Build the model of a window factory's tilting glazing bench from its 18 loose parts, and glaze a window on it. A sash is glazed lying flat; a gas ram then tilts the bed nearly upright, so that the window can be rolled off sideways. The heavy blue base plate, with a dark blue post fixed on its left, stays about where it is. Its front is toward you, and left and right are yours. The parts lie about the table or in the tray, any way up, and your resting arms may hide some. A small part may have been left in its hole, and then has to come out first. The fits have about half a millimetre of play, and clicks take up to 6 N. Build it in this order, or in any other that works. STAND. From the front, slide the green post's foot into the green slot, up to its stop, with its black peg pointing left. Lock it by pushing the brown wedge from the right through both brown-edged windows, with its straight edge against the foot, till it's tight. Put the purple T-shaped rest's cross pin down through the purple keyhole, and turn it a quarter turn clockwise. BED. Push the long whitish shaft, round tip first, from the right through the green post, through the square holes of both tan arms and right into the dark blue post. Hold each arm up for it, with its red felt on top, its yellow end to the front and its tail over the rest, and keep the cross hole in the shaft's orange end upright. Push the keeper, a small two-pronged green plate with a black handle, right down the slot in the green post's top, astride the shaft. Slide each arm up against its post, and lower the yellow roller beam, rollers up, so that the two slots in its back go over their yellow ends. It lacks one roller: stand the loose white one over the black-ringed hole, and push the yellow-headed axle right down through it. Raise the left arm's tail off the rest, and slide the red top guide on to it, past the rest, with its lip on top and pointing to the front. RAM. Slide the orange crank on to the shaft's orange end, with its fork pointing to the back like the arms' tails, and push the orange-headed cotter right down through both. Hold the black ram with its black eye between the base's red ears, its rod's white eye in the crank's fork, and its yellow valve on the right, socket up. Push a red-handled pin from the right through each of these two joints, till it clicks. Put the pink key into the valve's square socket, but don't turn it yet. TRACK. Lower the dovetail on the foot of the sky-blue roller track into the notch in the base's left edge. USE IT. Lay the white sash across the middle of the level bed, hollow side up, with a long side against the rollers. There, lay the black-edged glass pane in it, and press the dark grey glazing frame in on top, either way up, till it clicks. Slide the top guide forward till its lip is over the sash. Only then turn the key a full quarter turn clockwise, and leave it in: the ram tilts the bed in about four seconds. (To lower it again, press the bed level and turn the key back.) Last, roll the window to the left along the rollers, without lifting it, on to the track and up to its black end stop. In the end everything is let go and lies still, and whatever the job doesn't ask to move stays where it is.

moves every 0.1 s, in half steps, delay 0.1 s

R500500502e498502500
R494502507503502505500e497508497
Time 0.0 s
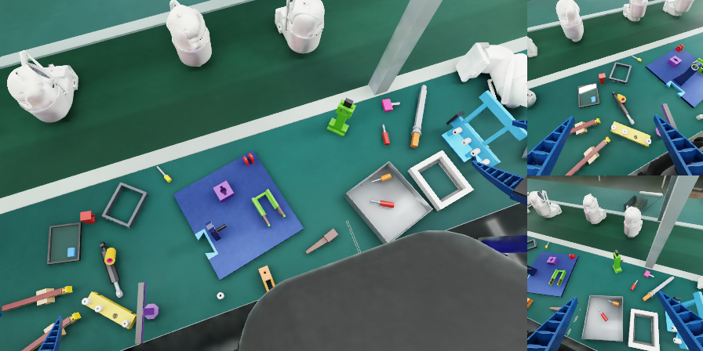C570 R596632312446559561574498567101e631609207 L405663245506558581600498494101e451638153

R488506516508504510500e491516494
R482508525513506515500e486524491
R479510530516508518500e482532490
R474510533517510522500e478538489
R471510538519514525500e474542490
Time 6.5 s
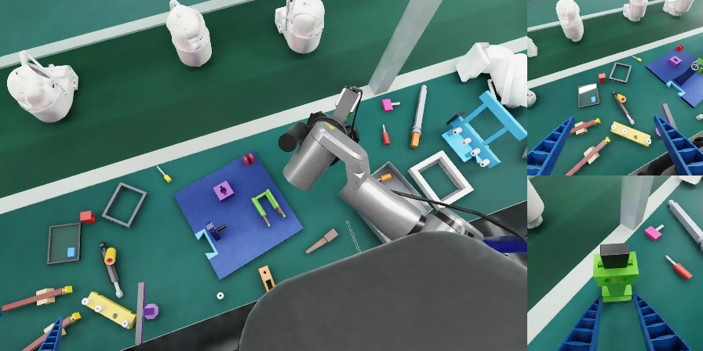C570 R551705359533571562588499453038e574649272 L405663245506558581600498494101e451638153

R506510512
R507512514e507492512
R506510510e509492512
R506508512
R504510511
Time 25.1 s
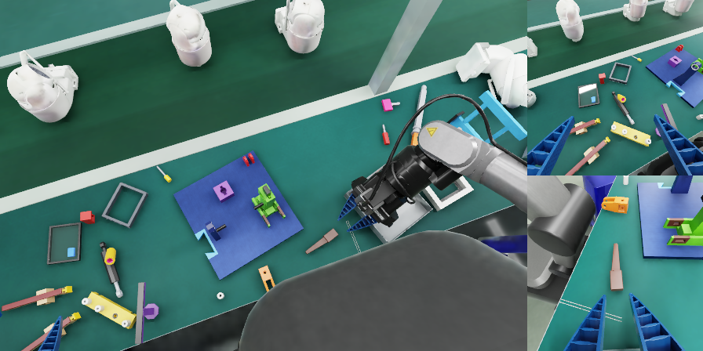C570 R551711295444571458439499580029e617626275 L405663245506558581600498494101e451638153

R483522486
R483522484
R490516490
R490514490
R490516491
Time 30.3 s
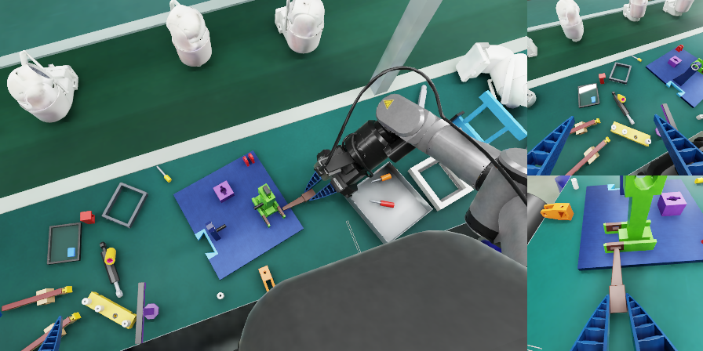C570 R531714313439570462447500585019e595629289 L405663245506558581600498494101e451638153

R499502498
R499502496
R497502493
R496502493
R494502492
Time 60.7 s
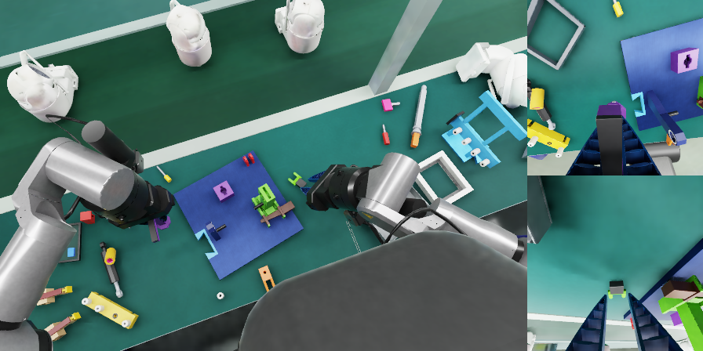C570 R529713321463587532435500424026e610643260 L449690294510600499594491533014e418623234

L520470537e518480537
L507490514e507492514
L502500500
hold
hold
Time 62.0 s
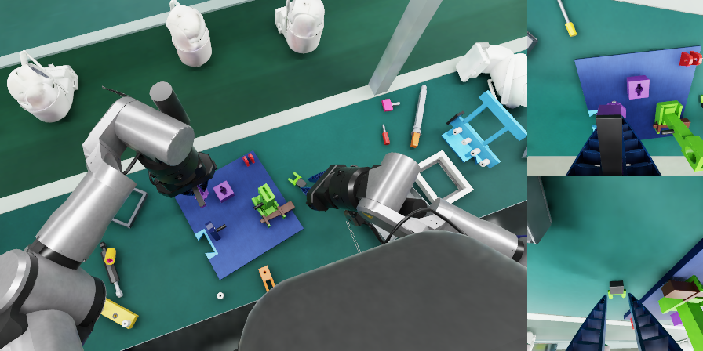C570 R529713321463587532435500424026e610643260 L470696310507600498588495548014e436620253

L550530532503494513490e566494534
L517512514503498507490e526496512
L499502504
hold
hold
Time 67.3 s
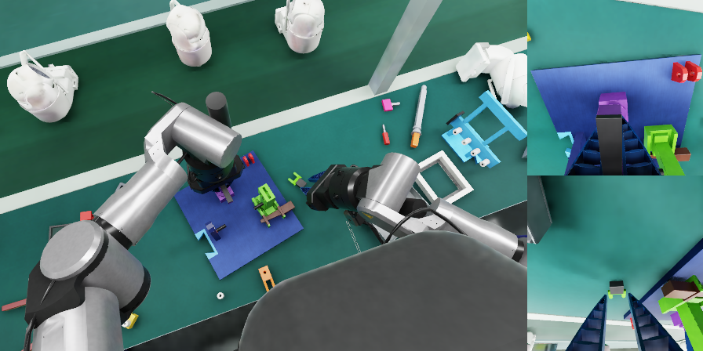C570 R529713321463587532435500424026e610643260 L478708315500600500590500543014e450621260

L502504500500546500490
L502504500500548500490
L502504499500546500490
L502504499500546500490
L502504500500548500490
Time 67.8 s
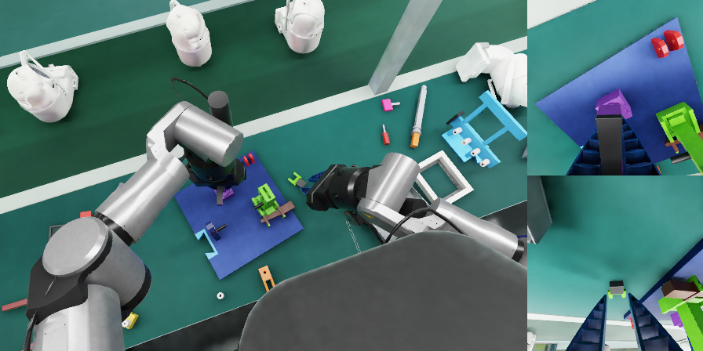C570 R529713321463587532435500424026e610643260 L478708315500600500600500500014e451620261

L502504500500546500490
L502504499500546500490
L504504499500548498490
L504504499500548498490
L504504499500546500490
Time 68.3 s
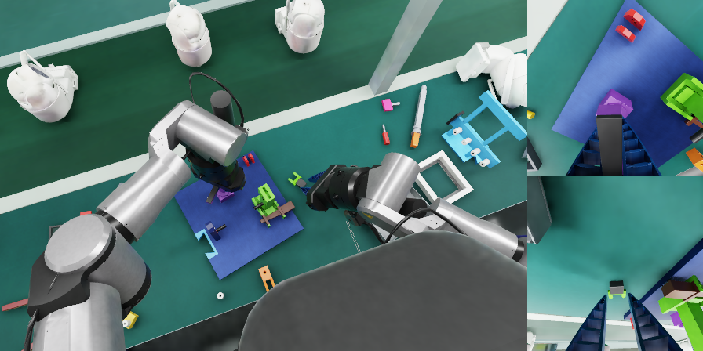C570 R529713321463587532435500424026e610643260 L478708315500600500590500457014e452619262

L504504499500546500490
L504504499500548500490
L504504499500548498490
L504504499500548498490
L504504499500546498490
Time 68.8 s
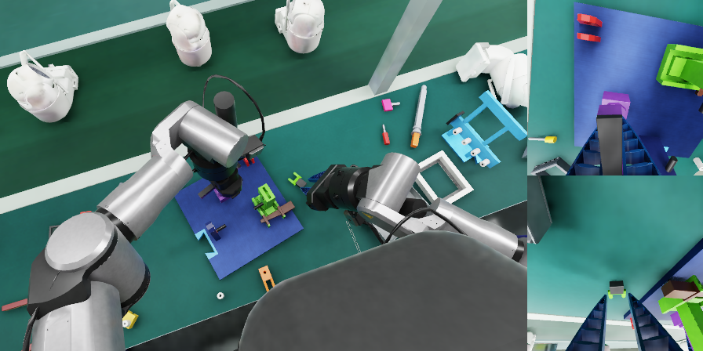C570 R529713321463587532435500424026e610643260 L478708315500600500564500423014e452618262

L504504499500526500490
L504504499500506500490
L504504499
L504504499
L504504499
L504504499
L504504499
L504504499
L504504499
L504504499
L504504499
L504504499
L504504499
L502502499500500500514
L500500500500500500514
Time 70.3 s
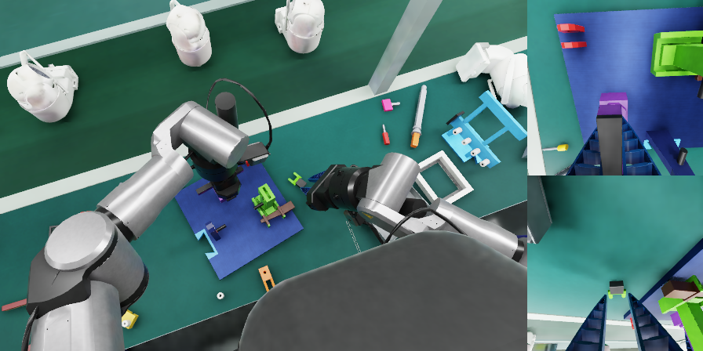C570 R529713321463587532435500424026e610643260 L478708315499600500551500414014e452618262

L500500500500500500512
hold
L500488500
L500476500
L500468500
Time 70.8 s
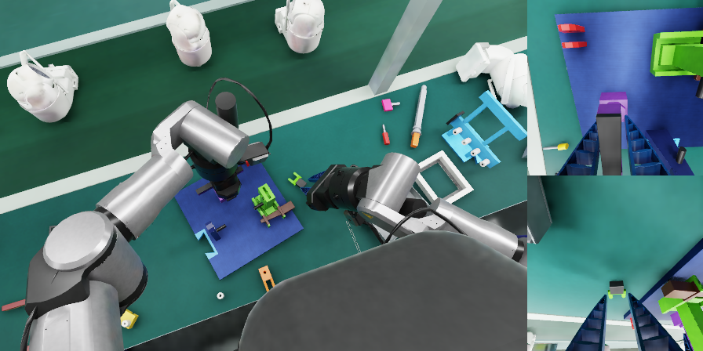C570 R529713321463587532435500424026e610643260 L478707315499600500551500414026e451617262

L502468500
L502478500
L502478500
L500474500
L500468502
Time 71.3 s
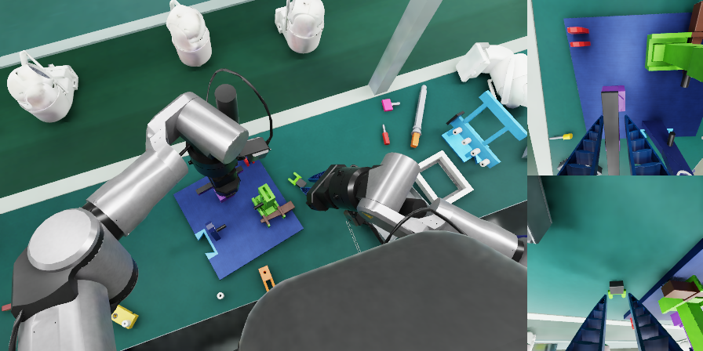C570 R529713321463587532435500424026e610643260 L478701315499600500551500414026e449614263

L500468500
L502478500
L502478500
L500474500
L500468502
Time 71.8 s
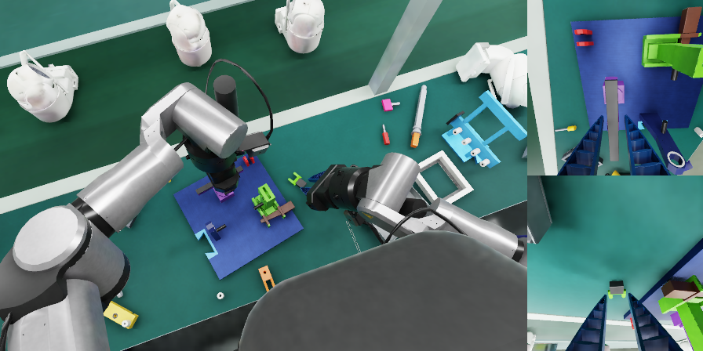C570 R529713321463587532435500424026e610643260 L478695315499600500551500414026e447611263

L502468500
L502478500
L502490500
hold
hold
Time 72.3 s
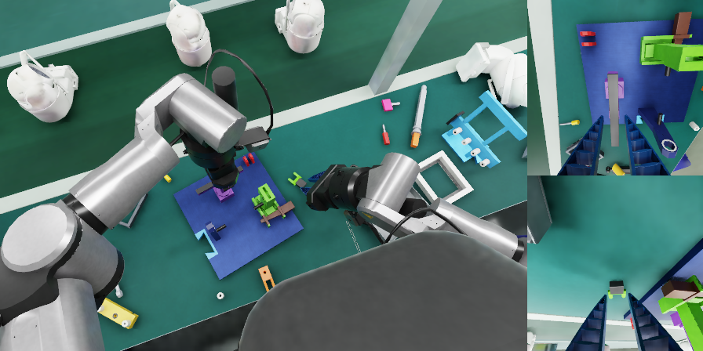C570 R529713321463587532435500424026e610643260 L478690315499600500551501414026e445609263

hold
L485478503499486496500e486492497
L459442507498462491500e461476491
L451434509500458490500e456472488
L473462508501478494500e475484492
L496490501
hold
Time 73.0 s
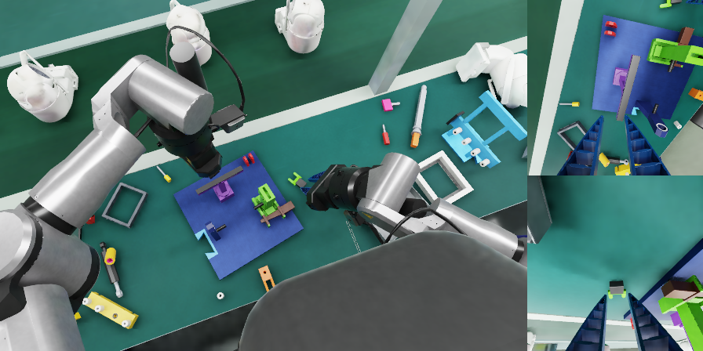C570 R529713321463587532435500424026e610643260 L471680316505600500569497427026e439605261

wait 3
L498502500500498500500e498502500
L492506498499490498500e493508494
L481514495499476494500e484516488
L466520494498464491500e474526480
L457526492498454491500e469532472
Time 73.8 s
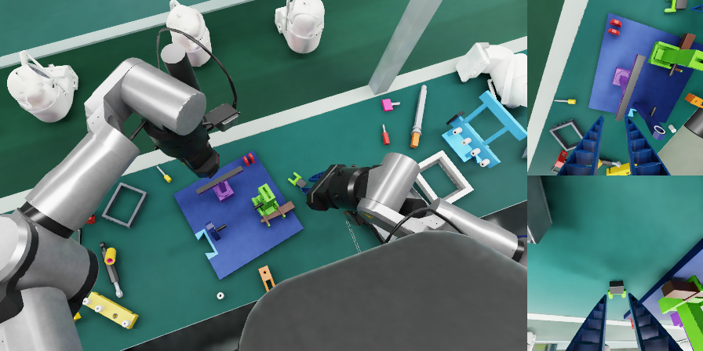C570 R529713321463587532435500424026e610643260 L469682316508600500577494436026e437607259

L447532488496444491500e465536465
L432536482494436488500e460540458
L419540477494428488500e456544449
L404546470492420490500e456544441
L394548461492416492500e458542435
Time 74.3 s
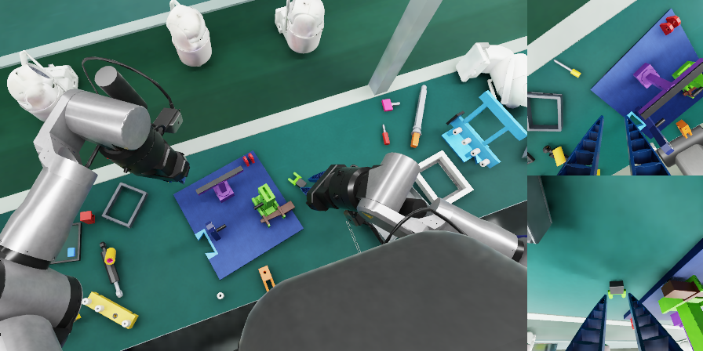C570 R529713321463587532435500424026e610643260 L453690312516599503598484489026e428616249

L380550450489412495500e457540428
L371550435488412497500e460536423
L364548423488410499500e462532417
L358544412487410503500e465526414
L359538402488412506500e470520415
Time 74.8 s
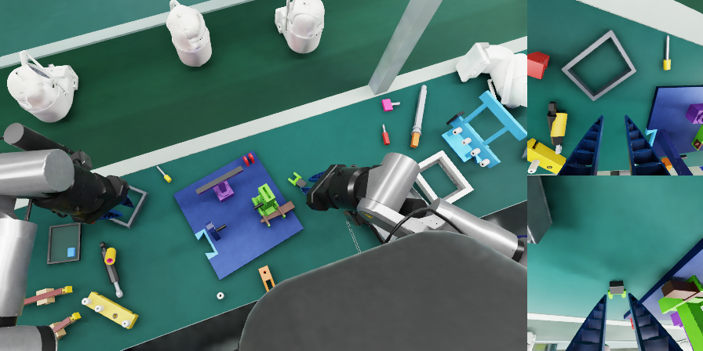C570 R529713321463587532435500424026e610643260 L422701297515599506575485564026e418625231

L358532393488414509500e473514414
L364524386487418511500e478506419
L374516387489426512500e481502424
L386510389491434512500e486498429
L401502397493440513500e488496436
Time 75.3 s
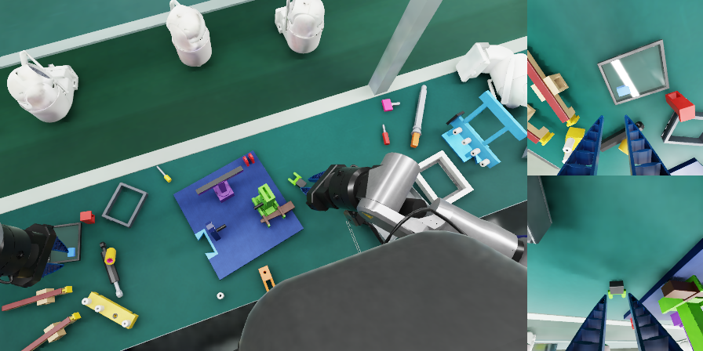C570 R529713321463587532435500424026e610643260 L388707271503600503512497599026e412628211

L414498408495450513500e490494444
L431494425495462511500e493492457
L450494443496472509500e497494470
L469496466497484505500e498496483
L487498485500494502500e500498492
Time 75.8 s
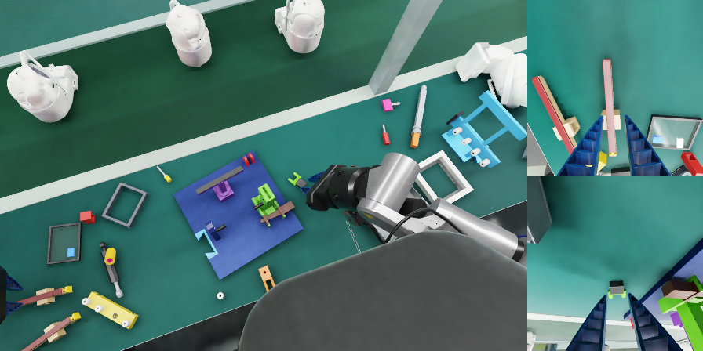C570 R529713321463587532435500424026e610643260 L371706252494600498476501597026e410626200

L495498495
hold
hold
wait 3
L500512500
L498524500
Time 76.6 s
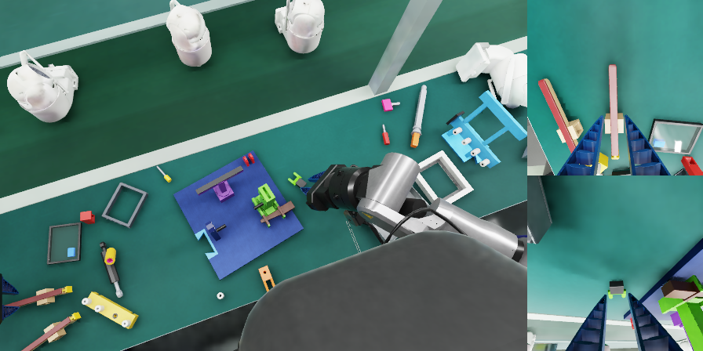C570 R529713321463587532435500424026e610643260 L370706251494600498474500597026e410626200

L501532496
L500530498
L502520499
L502518499500498500500
L500522500
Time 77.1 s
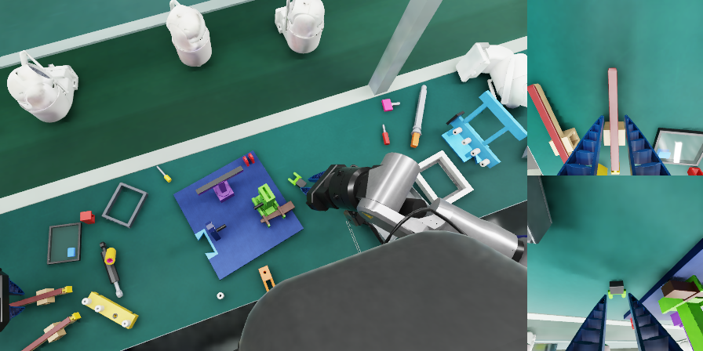C570 R529713321463587532435500424026e610643260 L370712251494600498474500596026e411628201

L500518498
L500516500
L500516500
L502518499
L500516498
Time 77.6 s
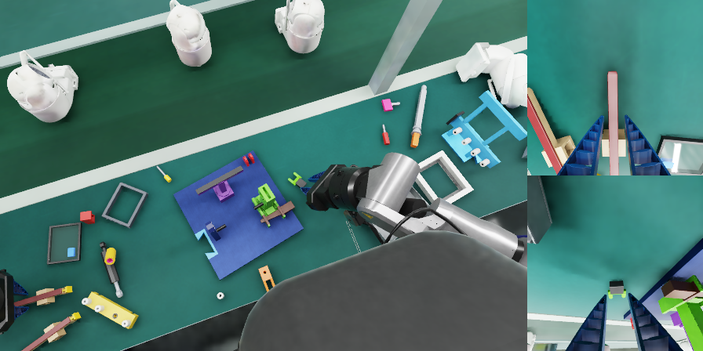C570 R529713321463587532435500424026e610643260 L369716250494600498473500596026e412629202

L500514500
L502510500
L502504500
L500502498500502500473
L500502498500502500473
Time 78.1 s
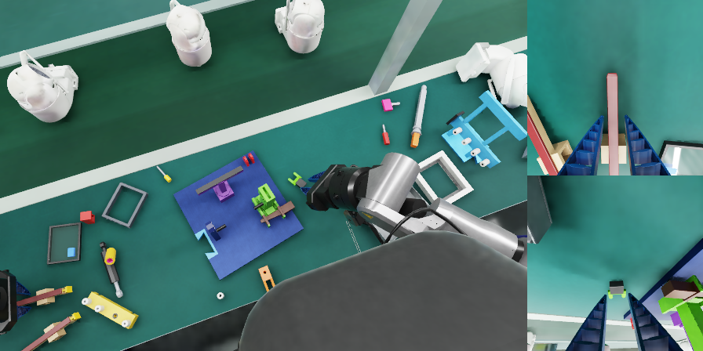C570 R529713321463587532435500424026e610643260 L369718250494600498473500596021e413630203

L500502500500500500485
L500502500500500500489
L500502500500500500489
L502502500500500500489
L502488500
L502476500
L498480500
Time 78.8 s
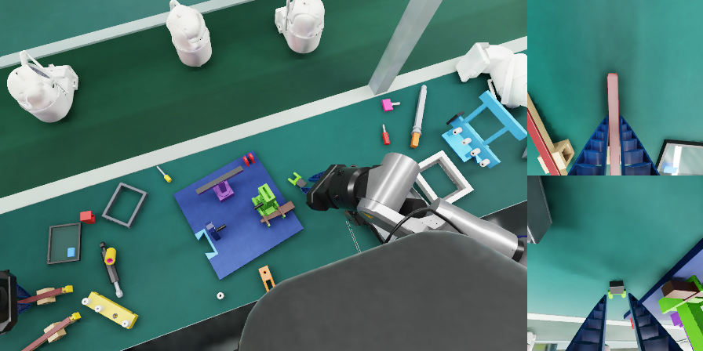C570 R529713321463587532435500424026e610643260 L370717250494600498473500596012e412630202

L496480499
L500474500
L498478501
L498490500
hold
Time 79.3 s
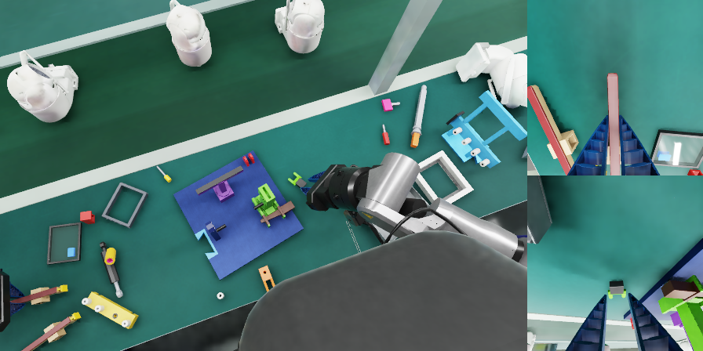C570 R529713321463587532435500424026e610643260 L369713250494600498473500596012e411628201

hold
hold
hold
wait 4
L512496519502502499490e500500508
L543482570505512495490e500498529
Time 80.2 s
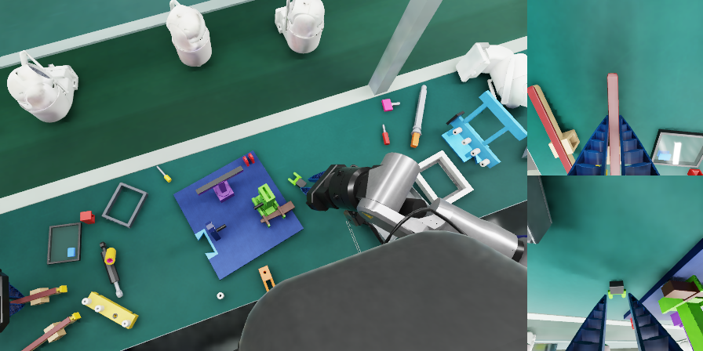C570 R529713321463587532435500424026e610643260 L370712251494600499473500596012e411628202

L588462633510524494490e500494555
L633440679514534493490e501490576
L672420688514544493490e506482590
L698404673513550495490e509472596
L708396638511554498490e514464600
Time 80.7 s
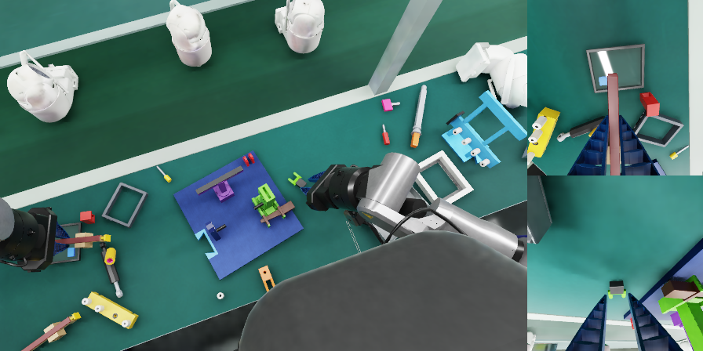C570 R529713321463587532435500424026e610643260 L400698286501600508498492600012e412625216

L700400593505552503490e517456596
L678412556500548508490e521452587
L642430525499542512490e520454572
L601450505499532512490e516462553
L556472497500520510490e511474531
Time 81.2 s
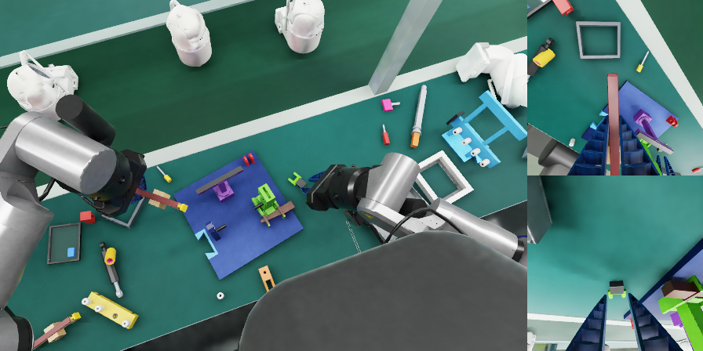C570 R529713321463587532435500424026e610643260 L443677303500600510537491593012e416615236

L521490499499510504490e505488513
L504498499
hold
hold
hold
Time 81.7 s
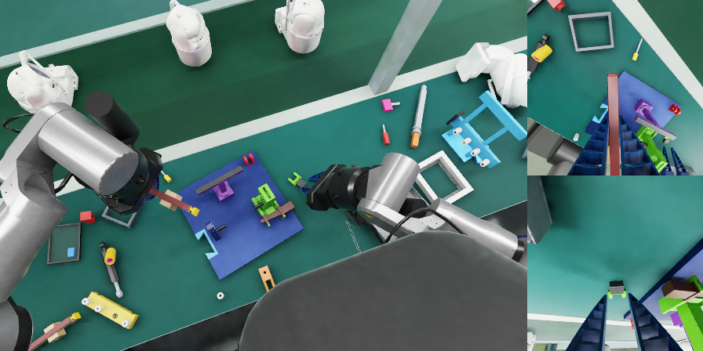C570 R529713321463587532435500424026e610643260 L448674303498600510543492590012e418613241

L517510506501506504490e511504513
L561536518502522509490e537514537
L619560527503544515490e570524563
L658570528507560522490e597526578
L665564522513566525490e608520574
L643550512513560524490e598512557
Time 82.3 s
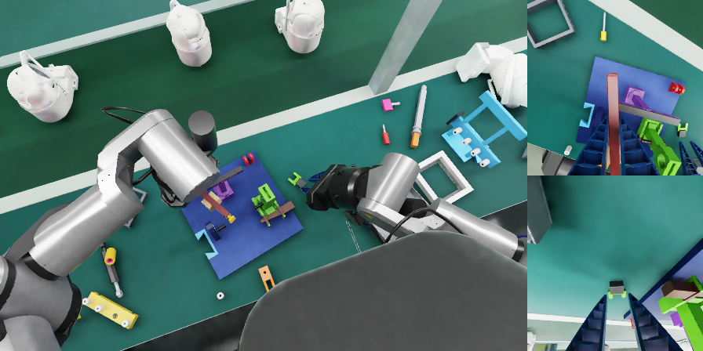C570 R529713321463587532435500424026e610643260 L472686308489598516570496571012e430617251

L593530507509540516490e568506536
L538512503504516507490e529500515
L505502503
hold
hold
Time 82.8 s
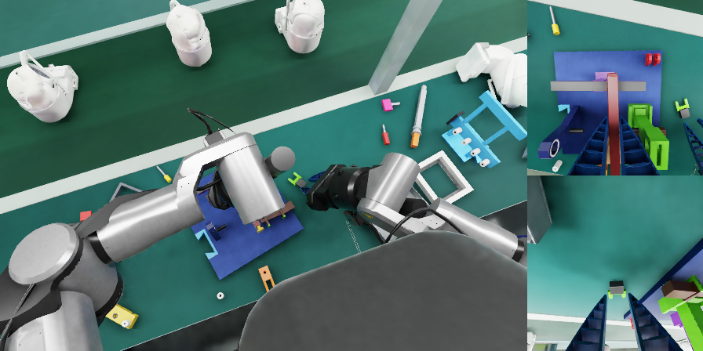C570 R529713321463587532435500424026e610643260 L488692309485596524585500553012e443618259

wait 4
R498500500500502502500e500500498
R493498494496504507500e501502496
R484494488490508516500e502502490
R475488486484514523500e503504486
R471482485481520530500e502506482
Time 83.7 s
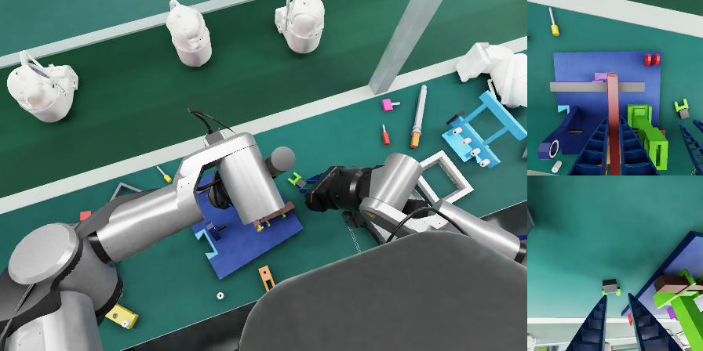C570 R527712319457585530432492427026e610643258 L488691309485596524585500553012e443618259

R466474486479524538500e505506477
R467468490476530542500e507506471
R469458499473534547500e505506468
R475446511470538551500e506506466
R488438524469544554500e507504463
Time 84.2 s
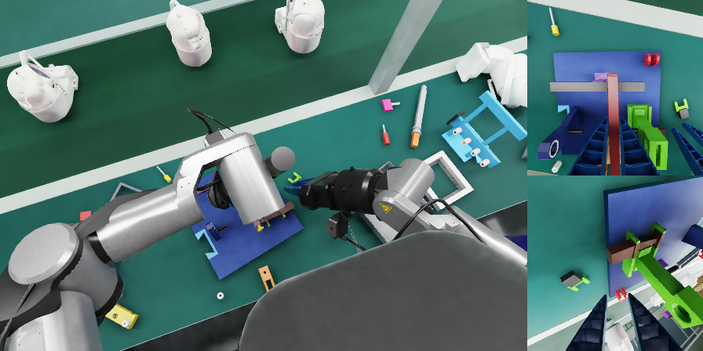C570 R518703317434571526428451451026e611644252 L488691309485596524585500553012e443618259

R500428537469550556500e508504459
R519428550468554558500e508502457
R539424562470556559500e508500455
R566430571468558558500e506500454
R589432576470560559500e507498452
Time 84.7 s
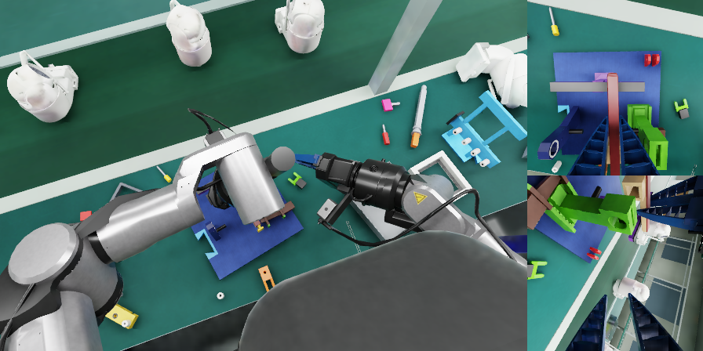C570 R521684329420540545455411500026e613645242 L488691309485596524585500553012e443618259

R611442579470564559500e507496452
R630452575472564557500e507494452
R647464565473562553500e505492454
R660476555476562550500e505492454
R665484542479560548500e504490456
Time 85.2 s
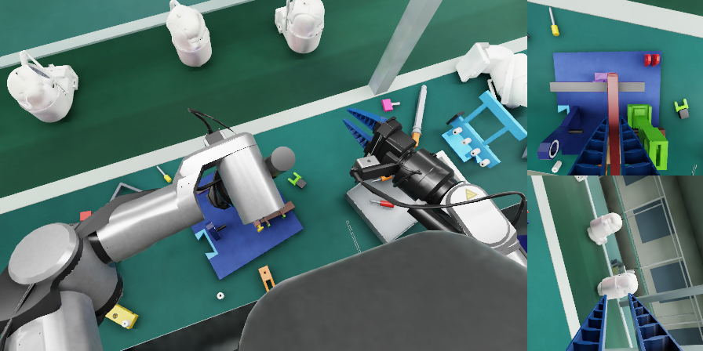C570 R552670348440518578516407533026e615644231 L488691309485596524585500553012e443618259

R664494528479556545500e503490460
R660502517482554541500e502490464
R649506506486548536500e501490467
R630512495486542532500e502490472
R613510491490536526500e502490476
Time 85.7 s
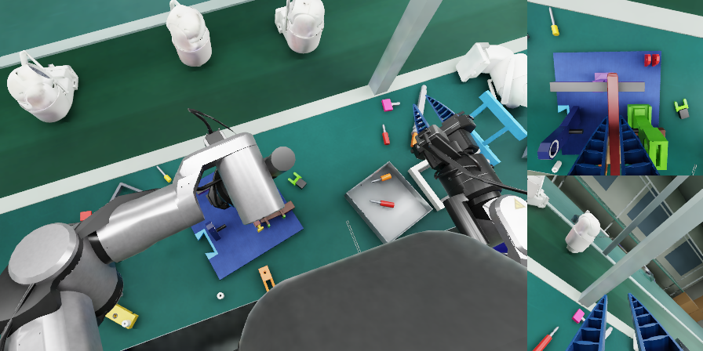C570 R591669353475515596563428528026e616641222 L488691309485596524585500553012e443618259

R591510488493530521500e501492480
R568508489494522515500e501494486
R539506491496512507500e502494490
R515502495497504503500e501498496
R504500499
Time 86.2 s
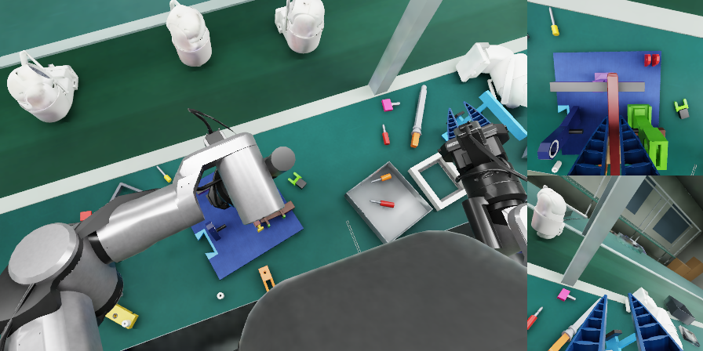C570 R608671351492518598577439518026e616640218 L488691309485596524585500553012e443618259

hold
hold
hold
R505500503500502502500e496504501
R510502510498508508500e498506510
R517506522498516516500e497508520
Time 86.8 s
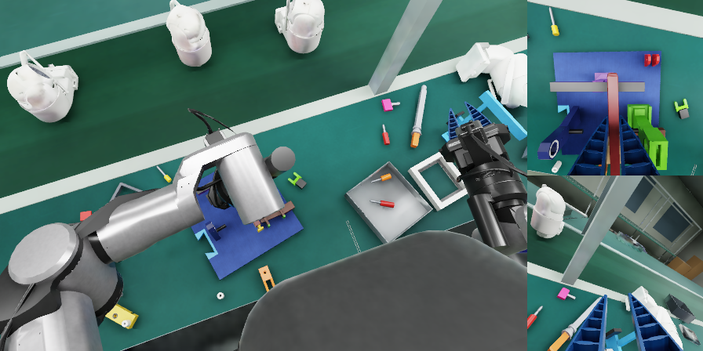C570 R609671351493519598578440517026e616640219 L488691309485596524585500553012e443618259

R518512529495520521500e501510531
R521522534490524524500e503510540
R521532536486528532500e501510549
R515544534482530535500e501510556
R507554530477530536500e501508560
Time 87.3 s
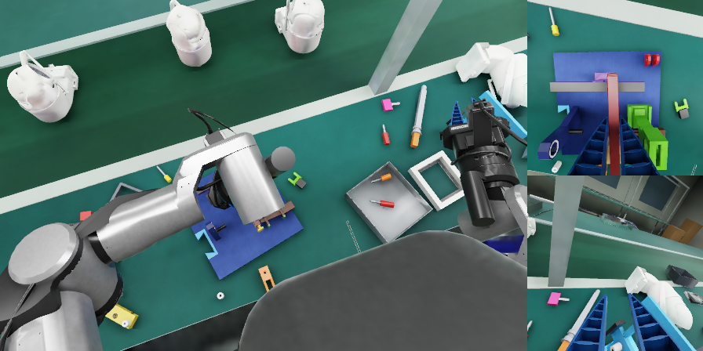C570 R616677358510528595592461502026e616642227 L488691309485596524585500553012e443618259

R497562522472528534500e500506564
R487568511468528534500e497502565
R475568500464526533500e497500565
R466566488462522530500e496498563
R459558480461520526500e496494561
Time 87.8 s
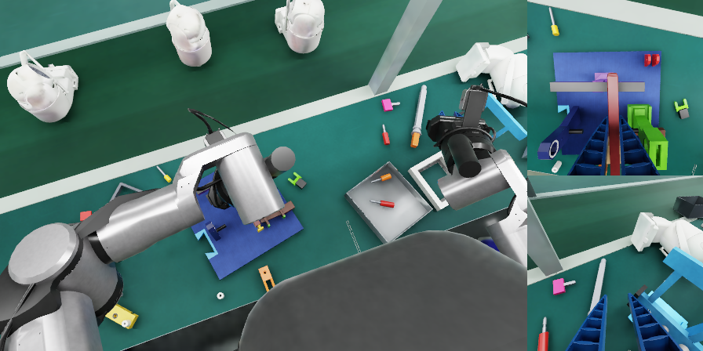C570 R614695359520560578598489483026e616643243 L488691309485596524585500553012e443618259

R455552471460516522500e495492558
R454538469463512516500e494492552
R461528466468510513500e494492544
R466518472473506510500e496492534
R474510478480504508500e498492526
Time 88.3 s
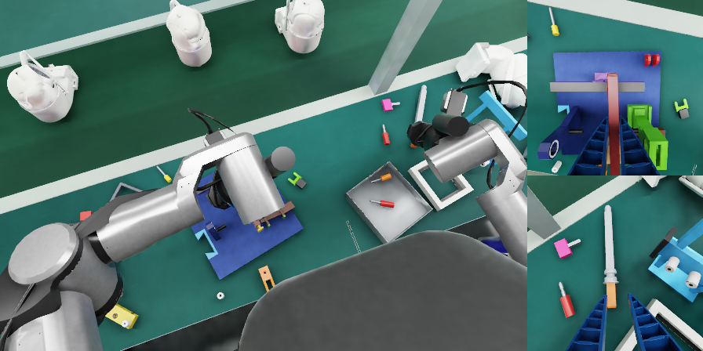C570 R604707350517585551596498472026e615641255 L488691309485596524585500553012e443618259

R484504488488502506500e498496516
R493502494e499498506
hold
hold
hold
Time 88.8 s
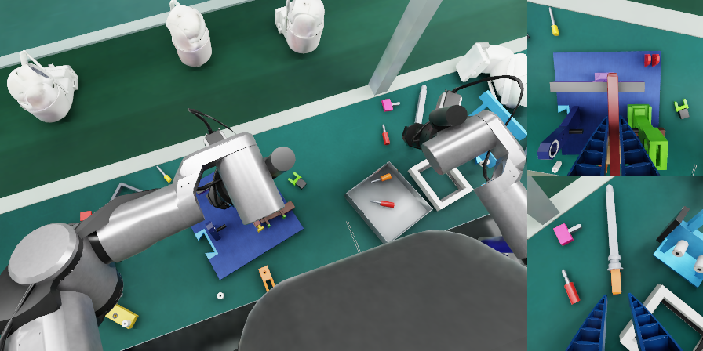C570 R602708348515589544596498471026e615640258 L488691309485596524585500553012e443618259

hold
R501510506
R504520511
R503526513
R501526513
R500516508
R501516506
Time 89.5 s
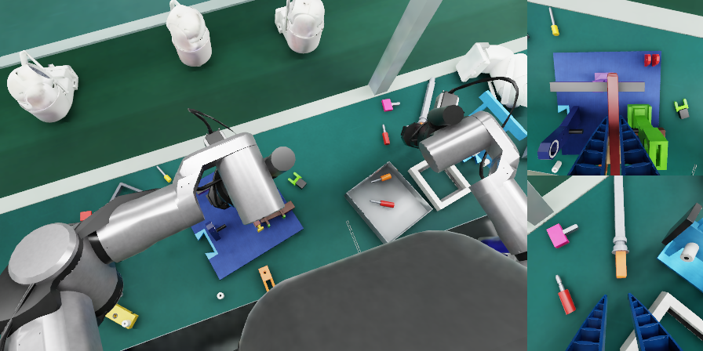C570 R603713350515589544596498471026e613641260 L488691309485596524585500553012e443618259

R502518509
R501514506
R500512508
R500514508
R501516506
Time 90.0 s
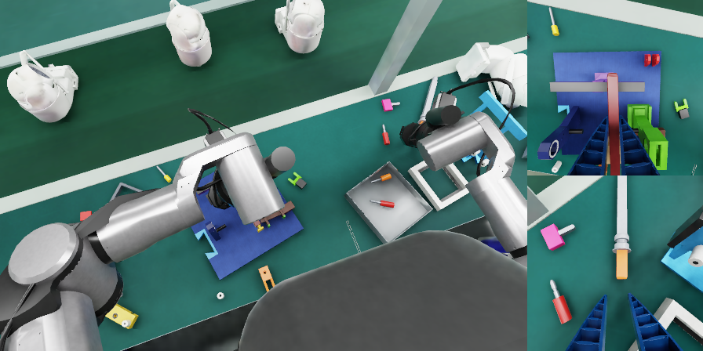C570 R603716352515589544596499471026e611641261 L488691309485596524585500553012e443618259

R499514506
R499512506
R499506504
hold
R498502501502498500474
